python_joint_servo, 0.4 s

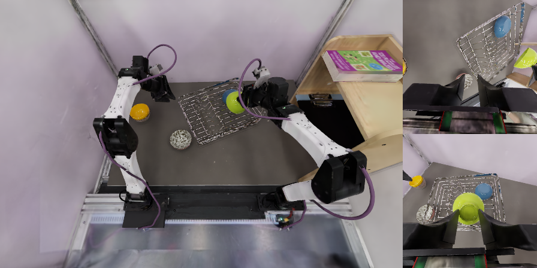R joints 15 82 65 -4 -13 3, 424 -150 253, 81 46 -36, 43 -89 -15, 51. L joints -3 116 115 -59 28 -14, 460 197 213, 41 -49 -77, -5 -85 52, 31. Camera -111 19 854, 49 3 -87, 0 -100 -4
right.servo_j([0.258, 1.435, 1.128, -0.065, -0.228, 0.059])
right.gripper.move(0.051)
left.servo_j([-0.048, 2.025, 2.013, -1.038, 0.484, -0.241])
left.gripper.move(0.031)

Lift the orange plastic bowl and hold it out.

right.servo_j([0.236, 1.564, 1.266, -0.247, -0.202, -0.028])
right.gripper.move(0.034)
left.servo_j([-0.017, 2.020, 1.974, -1.029, 0.233, -0.094])
